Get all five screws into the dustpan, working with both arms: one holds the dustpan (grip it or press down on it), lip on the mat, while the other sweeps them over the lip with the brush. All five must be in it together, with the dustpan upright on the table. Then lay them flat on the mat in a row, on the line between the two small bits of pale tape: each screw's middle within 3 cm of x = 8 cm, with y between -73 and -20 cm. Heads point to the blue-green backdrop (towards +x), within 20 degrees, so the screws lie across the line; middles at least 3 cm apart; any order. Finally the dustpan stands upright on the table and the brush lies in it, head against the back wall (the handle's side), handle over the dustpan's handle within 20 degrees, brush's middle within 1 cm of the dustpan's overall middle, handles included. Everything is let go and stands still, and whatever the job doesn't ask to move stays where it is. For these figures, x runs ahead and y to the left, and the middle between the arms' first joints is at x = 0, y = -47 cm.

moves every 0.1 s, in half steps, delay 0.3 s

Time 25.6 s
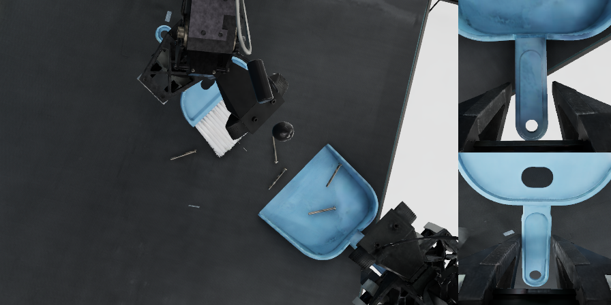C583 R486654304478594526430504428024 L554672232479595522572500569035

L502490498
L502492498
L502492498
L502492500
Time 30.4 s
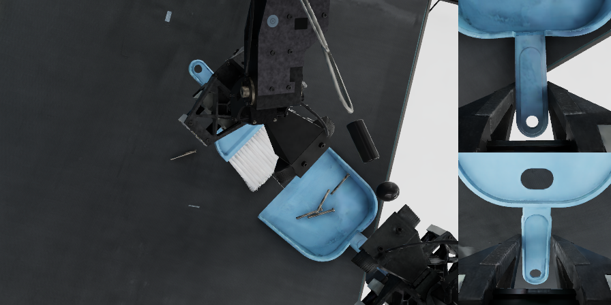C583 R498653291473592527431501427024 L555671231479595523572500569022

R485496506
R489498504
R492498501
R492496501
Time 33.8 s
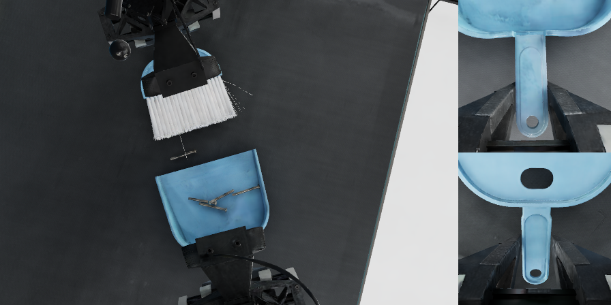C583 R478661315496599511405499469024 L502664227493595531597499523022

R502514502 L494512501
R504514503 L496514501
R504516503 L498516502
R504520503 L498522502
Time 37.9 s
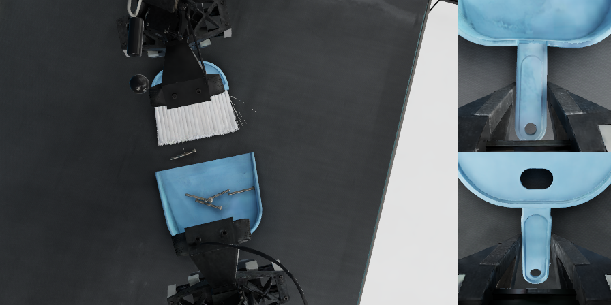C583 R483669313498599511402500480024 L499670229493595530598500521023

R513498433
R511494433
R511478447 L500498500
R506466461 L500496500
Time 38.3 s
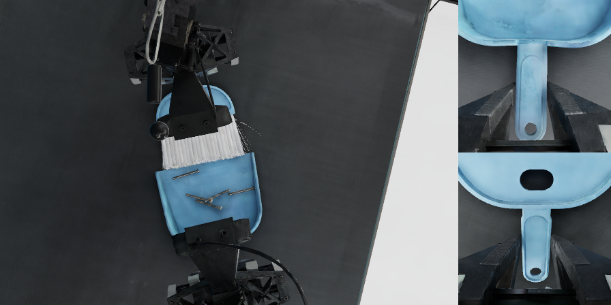C583 R485670303498599511402500480024 L499670229493595530598500521023

R502446490 L500484500
R498428512 L500474502
R496430514 L500470502
R494442536 L504470515
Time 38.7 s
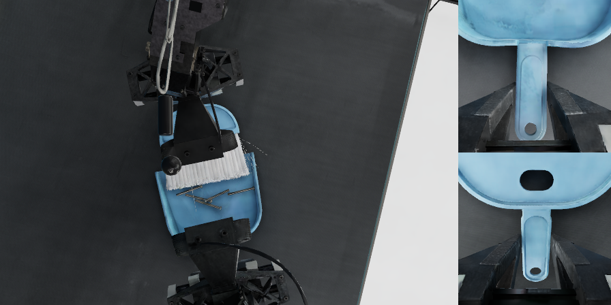C583 R487667296498599512402500479024 L499670229493595530598500521023

R493454556 L506472525
R495458570 L507474532
R517466570500506500490 L510480528
R540474565500510500490 L515490523
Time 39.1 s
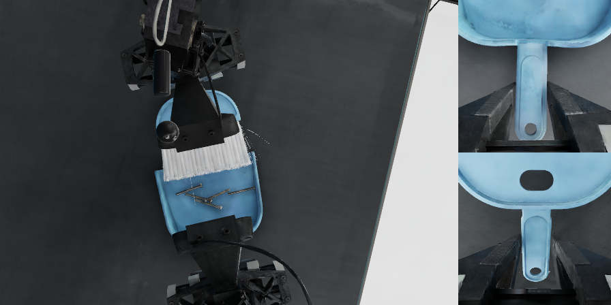C583 R487658300497599511402500479024 L499667230492595529598501521023

R539484547500508500490 L512496514
R555490523498510498490 L512500502
R571494509498516498490 L513500494
R585496503498518498490 L516502488500502500490
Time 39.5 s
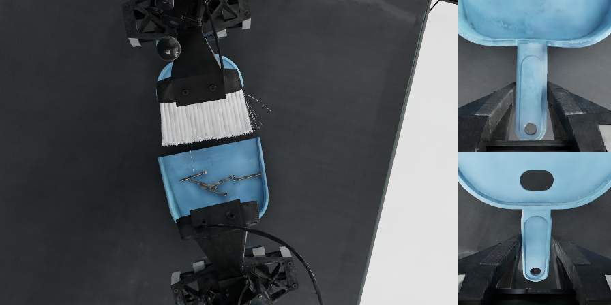C583 R490652311498599511401499483024 L501664234493595530598500521023

R564498504500510498490 L516500488
R562498502500512498490 L514502490
R569498499500518498490 L511502492
R583500497500520498490 L511502492500502500490
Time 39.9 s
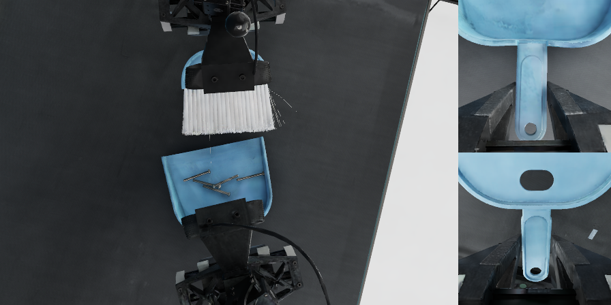C583 R501651313499599510400500493024 L503664234493595530598500521023

R565498498500512500490 L509502491
R564500492500514500490 L505502495
R569502485498520500490 L498502498500502500490
R580502478498522498490 L496504499
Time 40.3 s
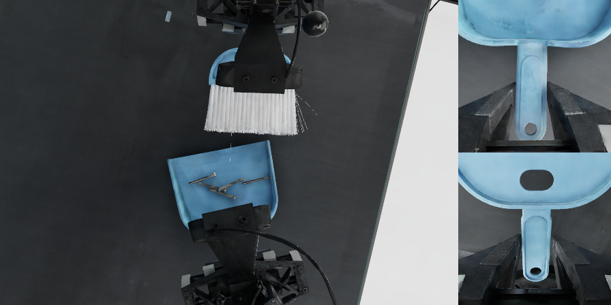C583 R514651313500599511400500505024 L504664233494595530598500520023

R562500480498516498490 L496504499
R561500475498518498490 L488504502500504500490
R568504470498524500490 L477508506
R581506464496526499490 L468510509
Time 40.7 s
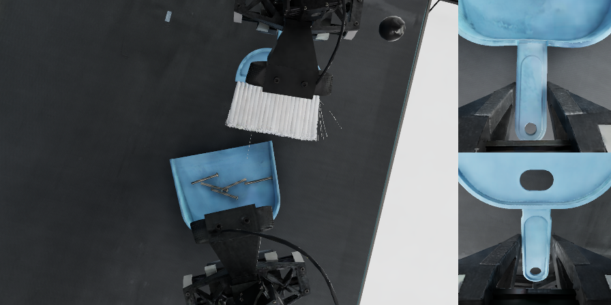C583 R524652312501599511401499516024 L505664233494595531598500519023

R574508467496530497490 L466514511
R562506467496538497490 L468518509500500502490
R538500476496542497490 L475528502
R519498483498542500490 L484534497
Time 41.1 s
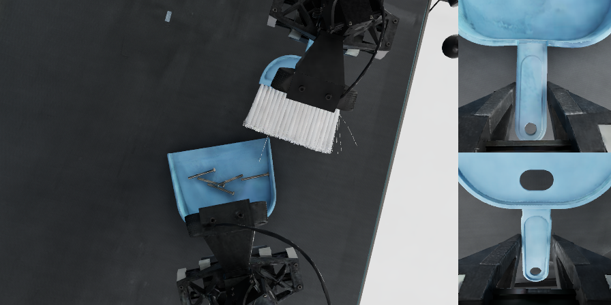C583 R535653308502599511405499532024 L502665235495595531598499517023

R508496489498542500490 L491530494
R506494491498542498490 L491526492
R504494490496544497490 L491520492498500502522
R501494492496544497490 L491514492498500502522
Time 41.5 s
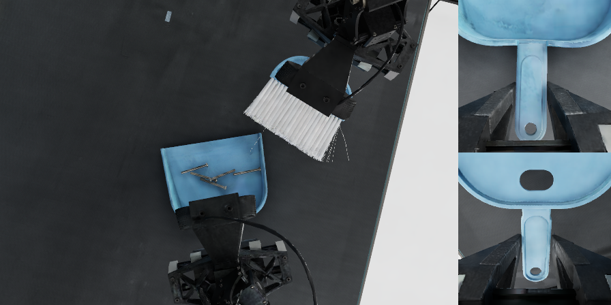C583 R541654306505599509417498556024 L500668237495595532599499517023

R499496494498544500490 L491510492498500502518
R496496497498546500490 L489510490
R496496499498546500490 L489498490
R496496499498544500490 L489486490
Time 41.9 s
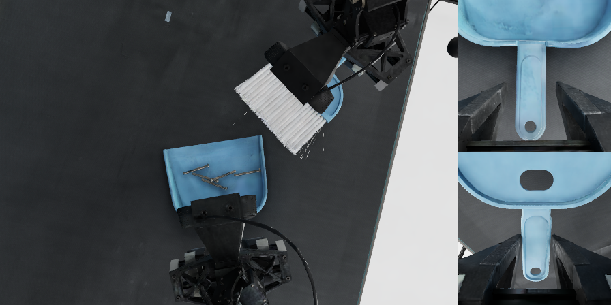C583 R542654305507599507435499576024 L500669237495595532599499516042

R496496499498542498490 L491456509494494499492
R496498499498538498490 L490432527490490496492
R496498499498530500490 L492428535493488495495
R494498499500528500490 L492434549491484491490
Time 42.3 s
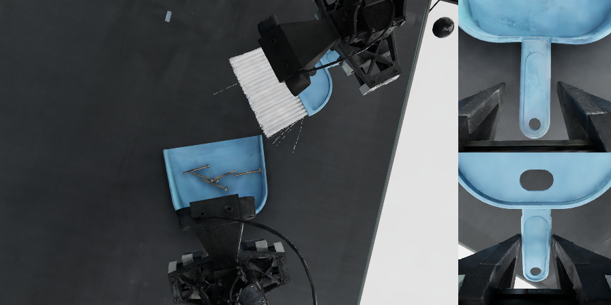C583 R542654305508600505459499591024 L499669236494595530599501516042

R494498499500528500490 L492440562487482490491
R494498499500530500490 L488444573485480490495
R496498499498520500490 L490466551489484494500
R496496499498520500490 L490468549487484494490
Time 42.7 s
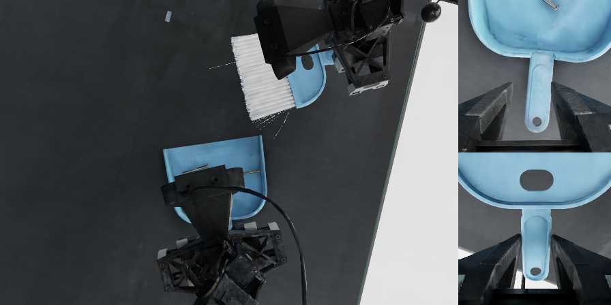C583 R542654305509600503478499597024 L497660242494597523597501523030

R496496501498522500490 L495464554487486494490
R496498501500522500490 L493462558485486494495
R494498501500520500490 L488466553489484494500
R496500501500512500490 L493476533493490495500
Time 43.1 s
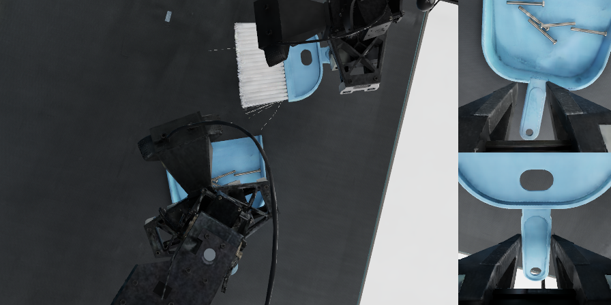C583 R542654304510600501492500600024 L495654251495599514594500533021

R496498501498512500490 L500478526495494495500
R496498501500514500490 L502478525495494495500
R496498501500514500490 L498476526497494495500
R496498501498512502490 L496478524496494497500
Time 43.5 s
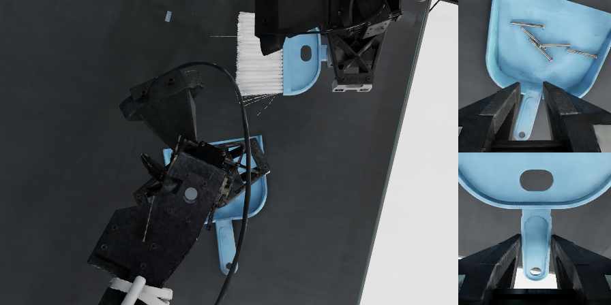C583 R542654304510600500502499600024 L493650259497600506591501541018

R496500501498512502490 L497480522498494498500
R496498499498510500490 L499480520499494496500
R496498501500508500490 L497482518499494496500
R498498502500508500490 L497482518
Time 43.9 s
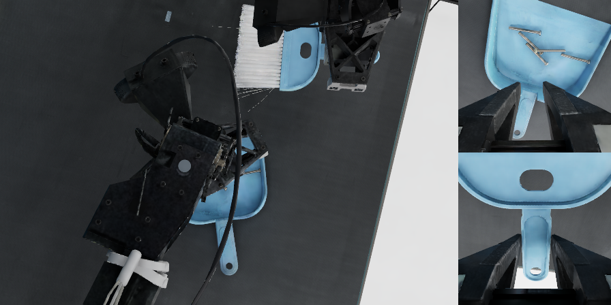C583 R542654304510600499511500599024 L493648262498600502590501544018

R498498502500522500490 L498484514500496498500
R498498502500536500490 L500484510
R498498502500542500490 L501486508
R498498502500542500490 L503488507
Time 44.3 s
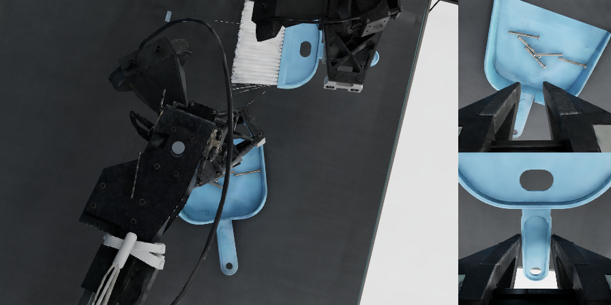C583 R542654304510600499517500598024 L492647265499600500589501546018

R499500504500532500490 L501488504
R499500504500524500490 L501490504
R499500504500512502490 L501490504
L501490504
